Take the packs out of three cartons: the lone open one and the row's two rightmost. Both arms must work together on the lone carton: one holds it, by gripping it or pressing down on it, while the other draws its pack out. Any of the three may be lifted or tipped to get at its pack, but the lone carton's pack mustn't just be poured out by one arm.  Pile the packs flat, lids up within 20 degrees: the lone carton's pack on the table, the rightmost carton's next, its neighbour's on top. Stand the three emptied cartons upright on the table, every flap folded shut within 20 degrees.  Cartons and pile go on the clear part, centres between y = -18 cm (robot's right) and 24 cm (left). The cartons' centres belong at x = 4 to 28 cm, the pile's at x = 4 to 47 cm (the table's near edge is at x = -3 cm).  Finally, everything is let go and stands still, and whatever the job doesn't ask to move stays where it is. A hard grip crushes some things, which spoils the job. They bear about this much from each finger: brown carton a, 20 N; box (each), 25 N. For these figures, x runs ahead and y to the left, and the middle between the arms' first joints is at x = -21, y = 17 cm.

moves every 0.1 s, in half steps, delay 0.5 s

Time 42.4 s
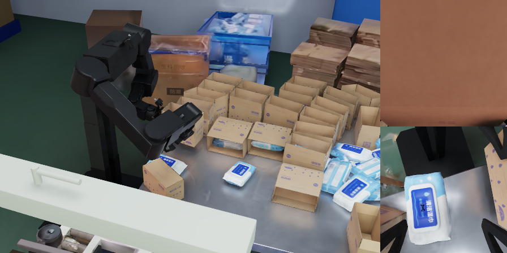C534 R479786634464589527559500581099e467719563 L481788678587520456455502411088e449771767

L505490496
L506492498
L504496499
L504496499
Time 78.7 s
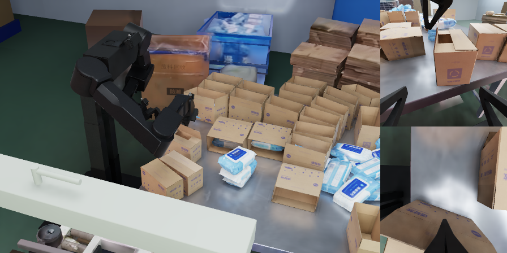C534 R494780661510593535596501471000e472723570 L462792679577518438437500422099e443766775

R477546476
R475558483
R483498489
R494438489
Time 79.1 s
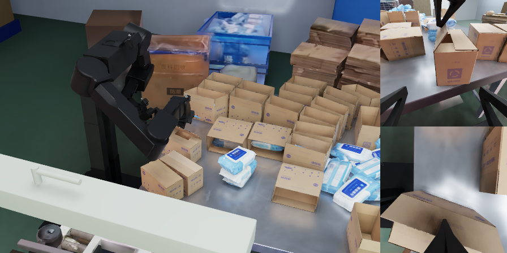C534 R491779656512593536596498472000e467723564 L462792679577518438437500422099e443766775

R494406472502498499517e481458464
R499400456502498493517e465448449
R489420427501502497536
R486422420501498497525
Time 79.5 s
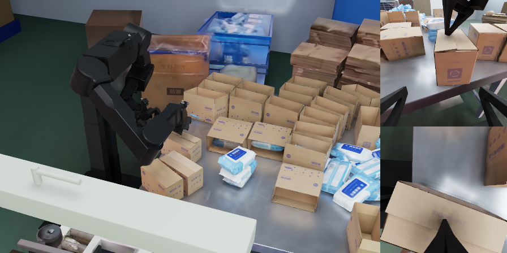C534 R487785653510593535596500472000e463723560 L462792679577518438437500422099e443766775

R498450448501500496514
R504480482
R497498510
R496500512
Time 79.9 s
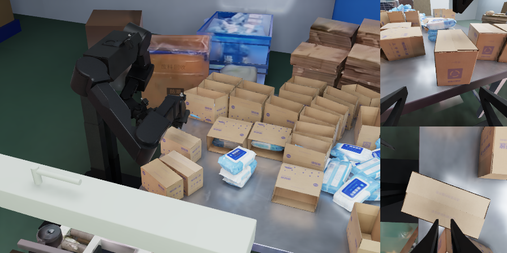C534 R484767643508593536596502473033e457715552 L462792679577518438437500422099e443766775

R498500511
R498502511
R498502507
R497502503
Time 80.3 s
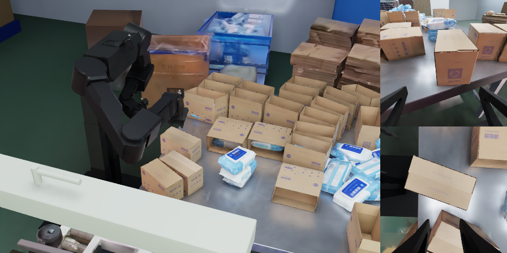C534 R485761636511593535596499472040e452709547 L462792679577518438437500422099e443766775

hold
hold
hold
hold
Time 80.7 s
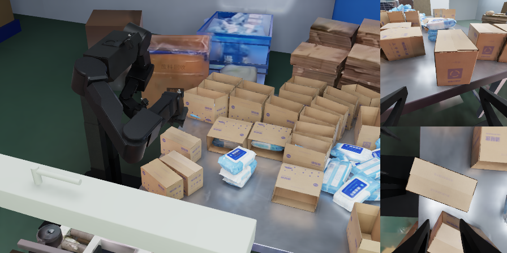C534 R485761638511593536596499473040e452709547 L462792679577518438437500422099e443766775

hold
hold
hold
hold
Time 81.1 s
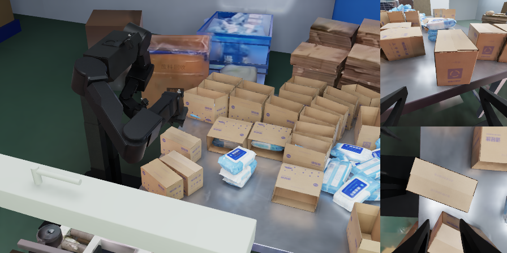C534 R485761638511593536596499473040e452709547 L462792679577518438437500422099e443766775

hold
hold
hold
hold
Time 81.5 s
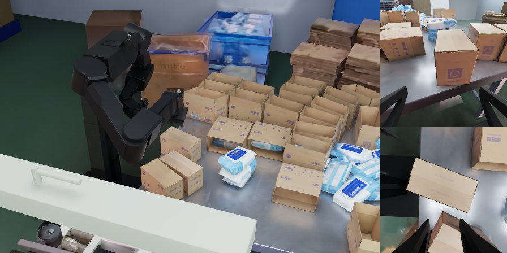C534 R485761638511593536596499473040e452709547 L462792679577518438437500422099e443766775

done
